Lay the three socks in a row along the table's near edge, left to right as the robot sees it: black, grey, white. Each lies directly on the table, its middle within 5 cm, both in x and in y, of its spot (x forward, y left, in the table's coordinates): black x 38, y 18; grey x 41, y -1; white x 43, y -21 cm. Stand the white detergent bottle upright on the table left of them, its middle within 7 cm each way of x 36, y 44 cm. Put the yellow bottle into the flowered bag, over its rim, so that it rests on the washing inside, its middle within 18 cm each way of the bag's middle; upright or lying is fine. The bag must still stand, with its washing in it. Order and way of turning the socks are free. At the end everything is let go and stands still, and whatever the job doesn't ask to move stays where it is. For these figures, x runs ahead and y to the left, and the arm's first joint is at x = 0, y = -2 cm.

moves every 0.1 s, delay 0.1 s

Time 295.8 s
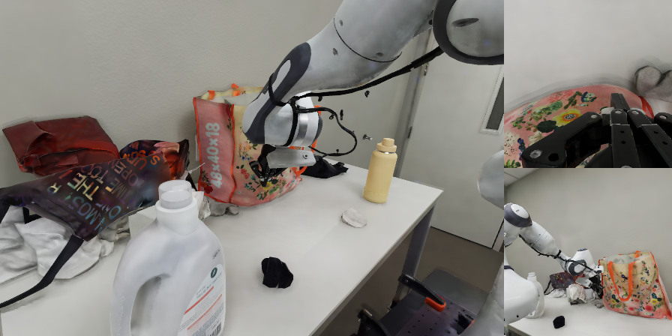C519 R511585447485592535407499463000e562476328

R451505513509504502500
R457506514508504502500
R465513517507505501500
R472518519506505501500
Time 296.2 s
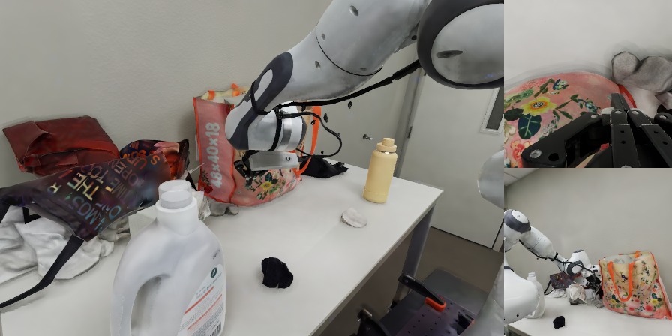C519 R498585448483590541407499463000e556482326

R477520520505504501500
R479519519505504501500
R481516517504503501500
R482513514504503502500
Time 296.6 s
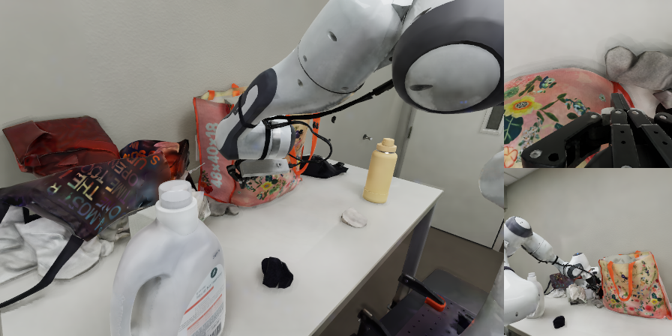C519 R494589451484589543407501464000e552487327

R483512512504503502500
R483511511503503502500
R484511511503503502500
R484511511503503502500
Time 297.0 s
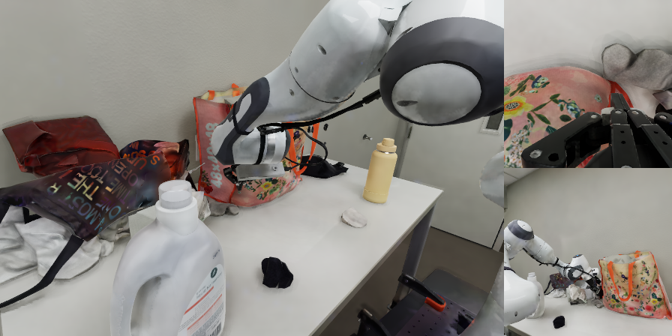C519 R492591452484588544407501464000e550490328

R486510511503503502500
R488508510503503502500
R490507508502503502500
R490506507502503502500
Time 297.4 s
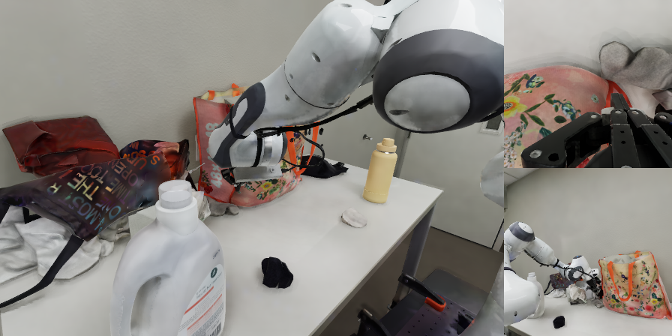C519 R491592453484588545407501464000e548492329

R491505507502503502500
R491505507502503502500
R492505506502502502500
R495504505
